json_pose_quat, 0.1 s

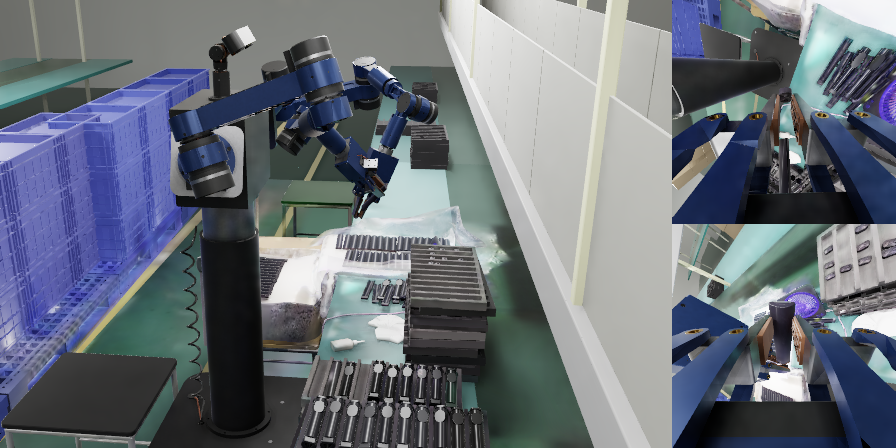R 350 56 360, 49 53 -69, -2 -79 -62, 20. L 290 136 266, -37 -16 -91, 87 29 -41, 11. Camera 430 -1775 928, -10 93 -34, 99 11 0
{"right": {"position": [0.350, 0.056, 0.360], "rotation": [0.314, -0.914, 0.094, -0.238], "gripper": 0.020}, "left": {"position": [0.290, 0.136, 0.266], "rotation": [0.106, -0.567, -0.797, 0.179], "gripper": 0.011}}

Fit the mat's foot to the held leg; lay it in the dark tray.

{"right": {"position": [0.350, 0.057, 0.362], "rotation": [0.313, -0.915, 0.096, -0.236], "gripper": 0.000}, "left": {"position": [0.292, 0.134, 0.269], "rotation": [0.107, -0.568, -0.796, 0.180], "gripper": 0.005}}
